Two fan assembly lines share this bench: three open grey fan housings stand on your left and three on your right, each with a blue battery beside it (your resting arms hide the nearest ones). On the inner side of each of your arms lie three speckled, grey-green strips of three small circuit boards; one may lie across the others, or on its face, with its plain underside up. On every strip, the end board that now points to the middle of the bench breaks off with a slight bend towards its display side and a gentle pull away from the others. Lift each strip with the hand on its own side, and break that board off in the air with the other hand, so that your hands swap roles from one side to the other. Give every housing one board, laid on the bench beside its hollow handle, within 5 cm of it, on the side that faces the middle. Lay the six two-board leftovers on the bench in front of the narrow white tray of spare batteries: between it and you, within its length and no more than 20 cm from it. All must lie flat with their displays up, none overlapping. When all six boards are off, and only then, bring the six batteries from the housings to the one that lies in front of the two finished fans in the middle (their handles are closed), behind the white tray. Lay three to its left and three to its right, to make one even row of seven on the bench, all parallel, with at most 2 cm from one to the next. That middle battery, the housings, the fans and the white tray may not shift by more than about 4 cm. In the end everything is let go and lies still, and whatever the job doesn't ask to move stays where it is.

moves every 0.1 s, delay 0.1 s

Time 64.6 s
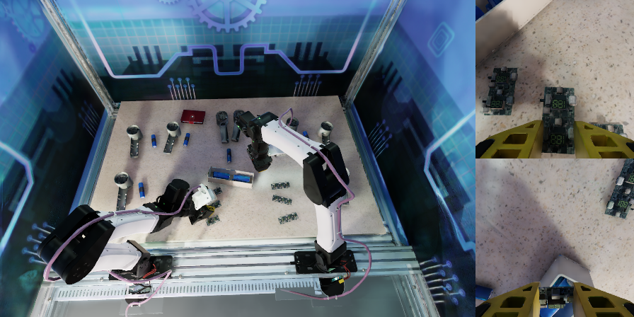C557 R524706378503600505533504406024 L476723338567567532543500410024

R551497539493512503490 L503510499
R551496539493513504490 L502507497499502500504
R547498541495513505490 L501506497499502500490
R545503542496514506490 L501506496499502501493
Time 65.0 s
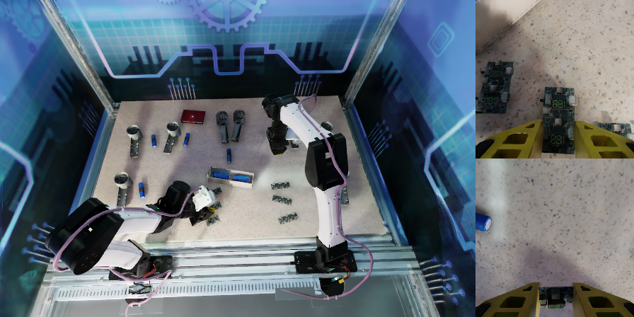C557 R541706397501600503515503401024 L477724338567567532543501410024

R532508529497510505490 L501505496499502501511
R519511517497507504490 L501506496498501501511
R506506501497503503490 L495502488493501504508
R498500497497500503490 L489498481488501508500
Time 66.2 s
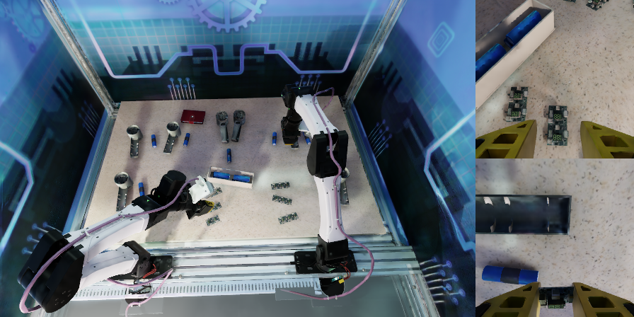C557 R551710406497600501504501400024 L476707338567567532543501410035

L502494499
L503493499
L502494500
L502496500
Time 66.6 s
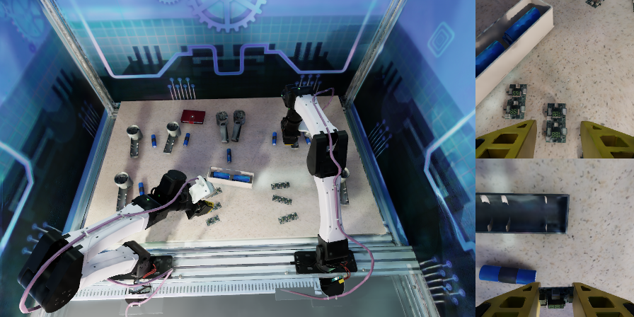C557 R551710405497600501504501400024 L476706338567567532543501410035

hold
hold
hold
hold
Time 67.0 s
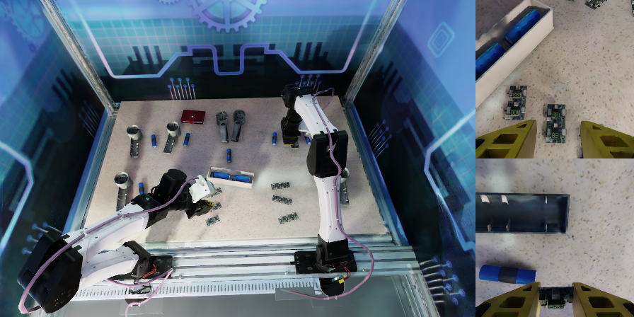C557 R551710405497600501504501400024 L477706338567568532542500409035

hold
R501508507502503500490
R501516513504505500490
R500526514504505500490
R501532513503505500490
R501535507501504500490
R502534504501503500490
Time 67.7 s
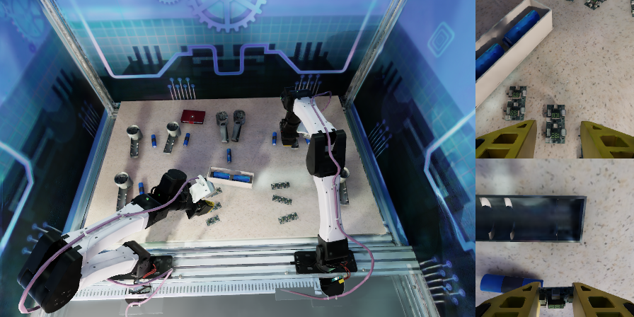C557 R550716408497600502503502400024 L477706338567568531542500409035

R502527501500503500490
R502521501500503500490
R502514501501503500490
R503511499500503500490
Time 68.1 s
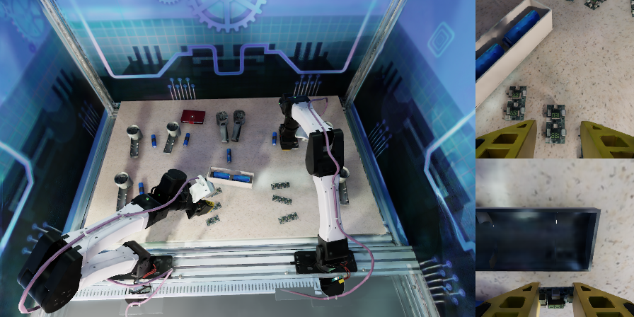C557 R550723407497600501503501400024 L477706338567568531542501409035

R503508499500503500490
R502505500501503500490
R502505500501503500490
R503505500500503500490
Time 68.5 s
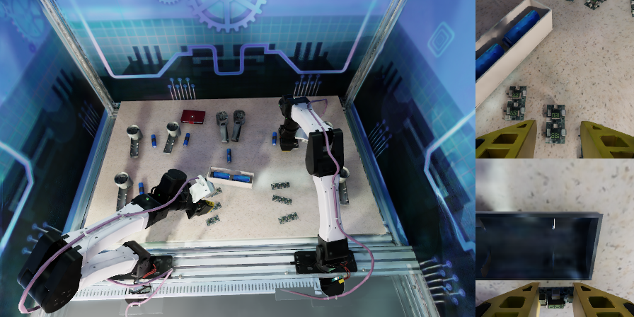C557 R550724407497600500503501400024 L477706338567568531542501409035

R502501501501503500514
R502499502501502500508
R503490496499502500500
R503481490496501499500
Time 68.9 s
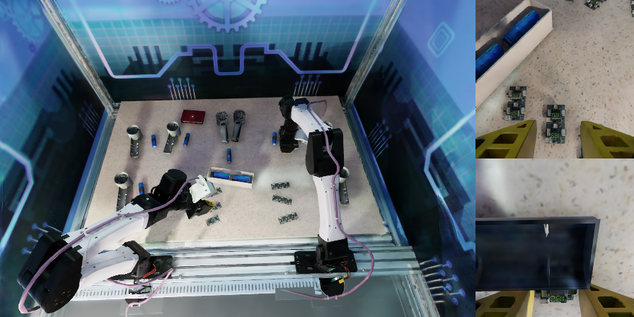C557 R551725407497600500501500400033 L477706338567568531542501409035

R504468487494498498500
R504454486494495498500
R505447495499479495500
R506451498500465491500
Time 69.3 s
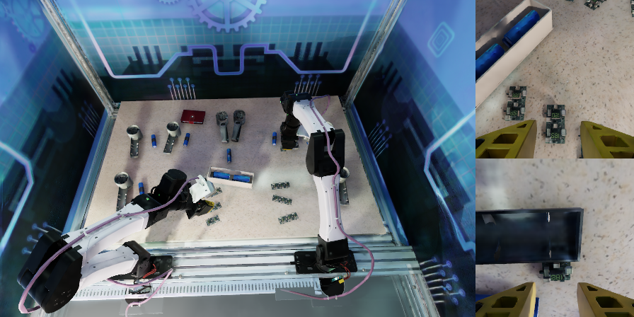C557 R551715408497600501503501400032 L477706338567568531542501409035

R505461502505450485500
R503471505509441480500
R498483491511435477520
R493475489518432479520
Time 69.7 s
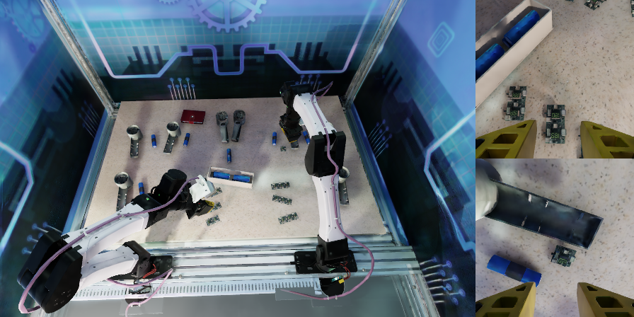C557 R552711407506600504549501413041 L477706338567568531542500409035

R492465487524431484510
R491461493529430488500
R490467491529430490500
R488473487528429491500
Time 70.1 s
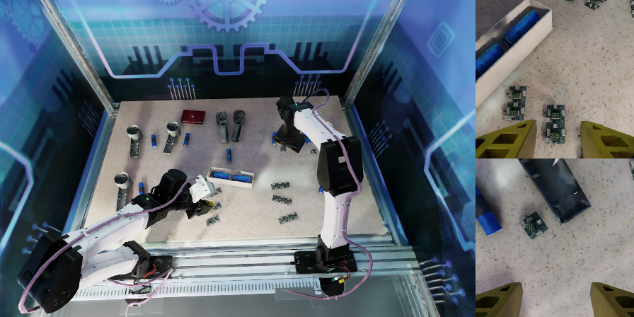C557 R550707394506598520588504453051 L477706338567568531542500409035

R483476484529428495500
R479476480528426500500
R477476477529425505500
R478477476529426509500
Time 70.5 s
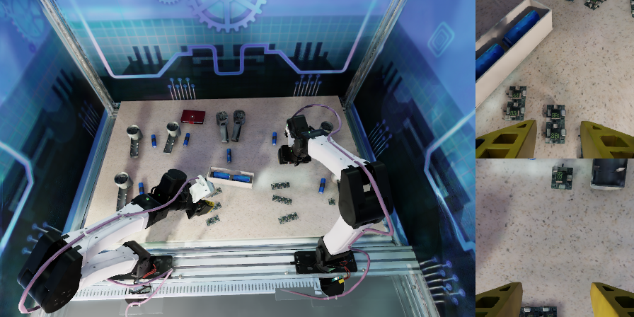C557 R549707380489593534598505518051 L477706338567568531542500409035

R479483474528427513500
R478487472526427516500
R480492472523429519500
R482496469520431521500
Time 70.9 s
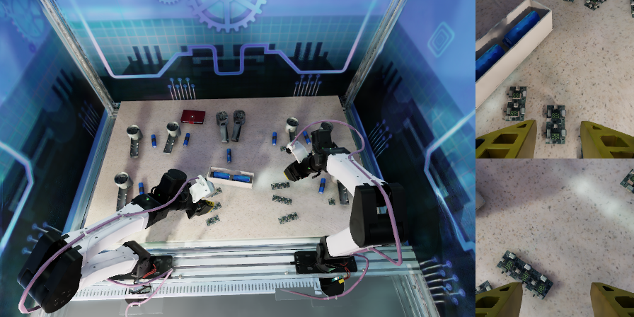C557 R549707368451582529562509578051 L477706338567567532542501409035

R484505468515431521500
R487504472514432522500
R491499490515445519500
R495500500513457515500
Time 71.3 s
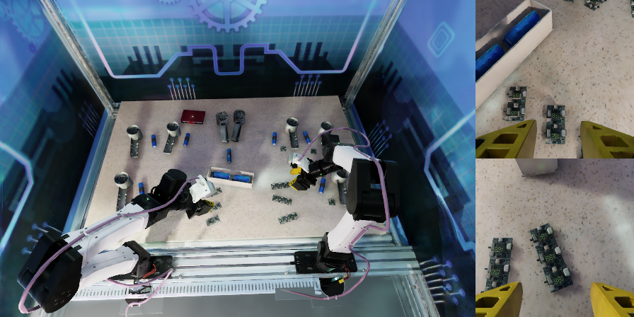C557 R549714362431573498508510599051 L477706338567567532542501409035

R495495499510472511500
R493488495506484509500
R492484494504491508500
R493484497502495507500
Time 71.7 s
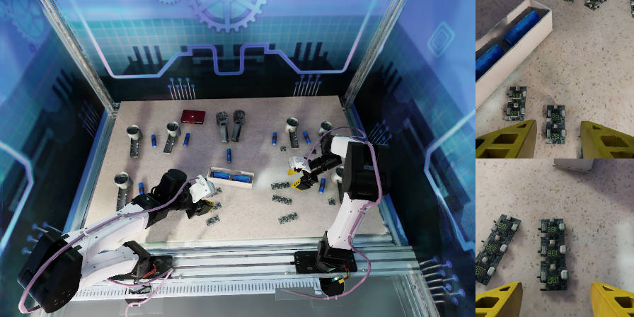C557 R550717362430570488486504599051 L477706338567567532542501409035

R493485499501497506500
R494486500500498506500
R494488500499499505500
R496492498498500504500
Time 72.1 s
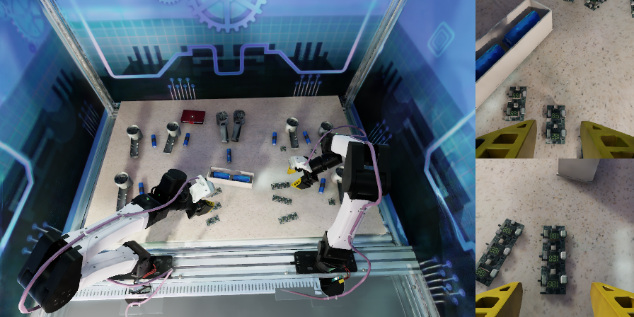C557 R549714362427567487483501598051 L477706338567567532542501409035

R497496497
R498499498
hold
hold
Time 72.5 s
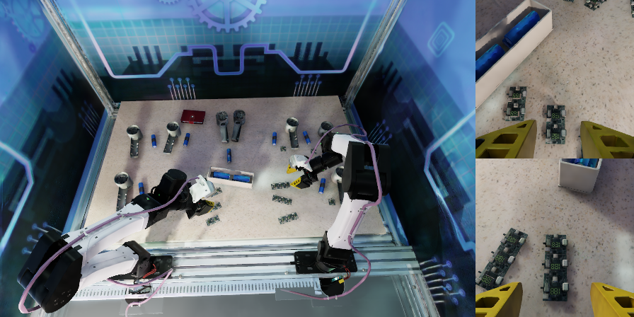C557 R548713361426565486483502598051 L477706338567567532542501409035

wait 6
R497512504502502499500
R494523507504504499500
R494527504503503499500
R495526498
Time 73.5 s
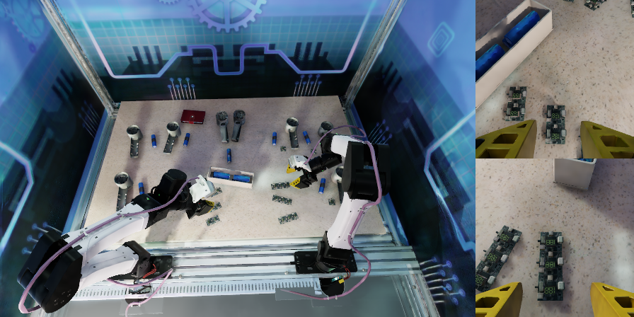C557 R547717362426566488485501599051 L477706338567567532542501409035

R497520499501500500500
R498517498
R498515498
R498513496500500500500
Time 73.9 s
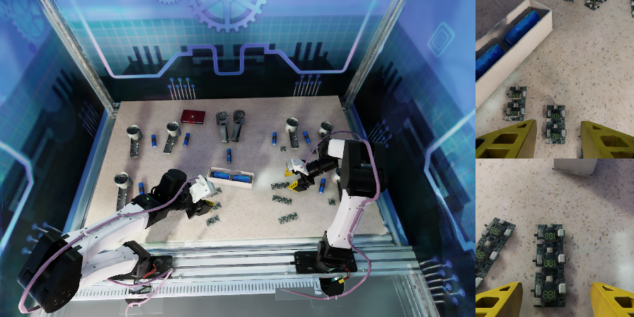C557 R547721362426566488485501599051 L477706338567567532542501409035

R498510496
R498508495
R498507495
R498506495
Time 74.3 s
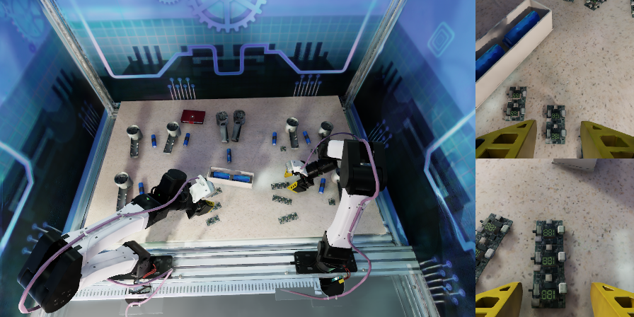C557 R547723362426566488485501599051 L477706338567567532542501409035

R498505496
R498505495
R498504496499500500494
R498502498499500500494
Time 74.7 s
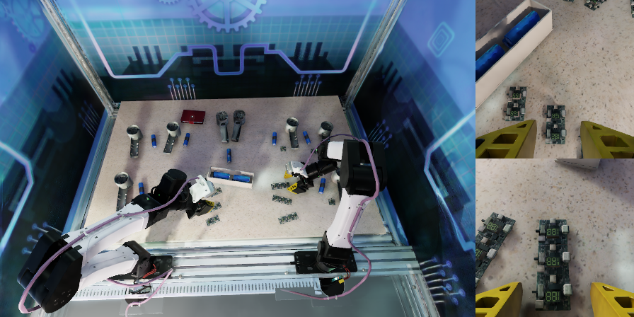C557 R547723361425565488485501599049 L477706338567567532542501409035

R499502499499500499490 L491505508495483507518
R500502498499500499492 L482509515490466515518
R501502498499500499489 L480508518486454520509
R501502498499500499493 L476509518483448524500
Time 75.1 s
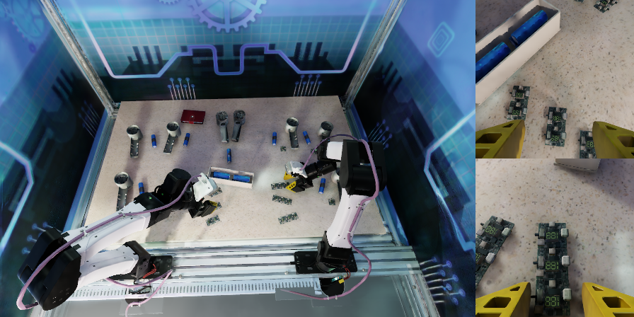C557 R546723362425565488486501599037 L478705340560571536553499415052

R502502499499500499481 L476508515480446524500
R502502498499500499484 L474508512478447524500
R501491495497500499491 L475506509476447523500
R501480491494501499492 L474505505475448522500
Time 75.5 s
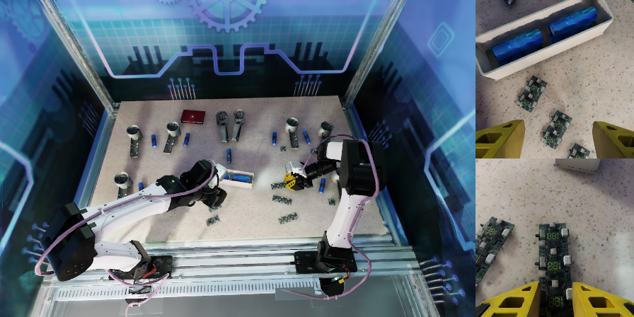C557 R546723361425565488486501599025 L481702347528588539587494450052

R501463498493507499492 L477504501474449519500
R502447507495514498490 L478504497473449517500
R489434516504522498490 L480504493472450514500
R477430519511528498490 L484505490470450511500
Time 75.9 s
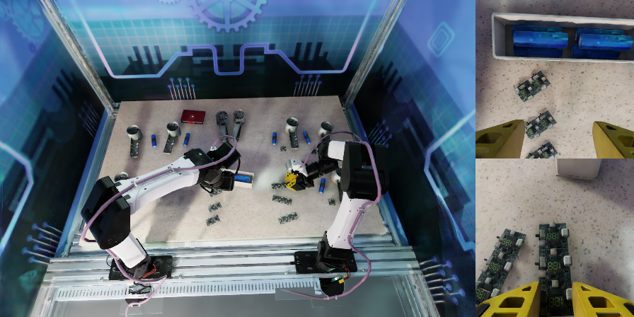C557 R546714361426566492496508600024 L486700352509596525600492494052

R457446506511532499490 L486507486469450507500
R446463499509535500490 L490508483468450504500
R439475500507539504490 L494509480469451499500
R438474508509544508490 L499508480469452496500
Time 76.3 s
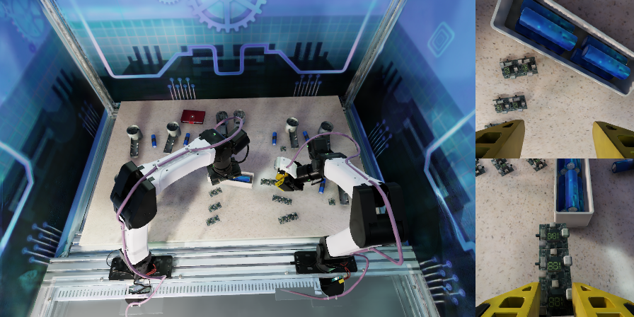C557 R528705351430571512519503598024 L491700354510599505591489541052

R438479510509545511490 L499508480471453494500
R437484508508546513490 L500509482473455492500
R447491501507532511490 L492510483478466496500
R457494497506518508490 L485513483483476500500
